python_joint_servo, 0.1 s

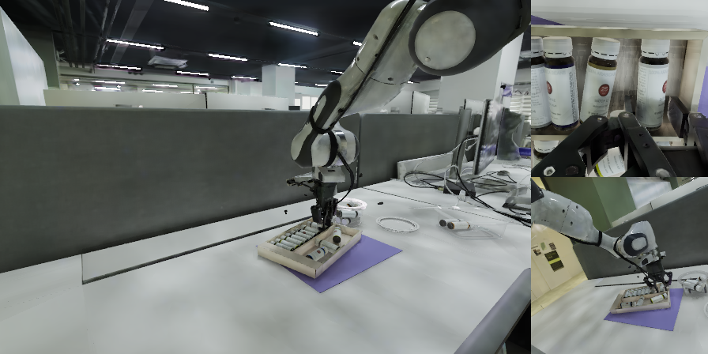R joints 16 60 -29 -83 36 131 139, 691 -94 17, -2 0 -100, 23 -97 -1, 32. Camera 149 525 361, 80 -57 -21, -58 -81 -1
arm.servo_j([0.283, 1.053, -0.513, -1.454, 0.633, 2.294, 2.428])
arm.gripper.move(0.032)

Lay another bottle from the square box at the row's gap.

arm.servo_j([0.283, 1.048, -0.511, -1.445, 0.638, 2.302, 2.428])
arm.gripper.move(0.038)
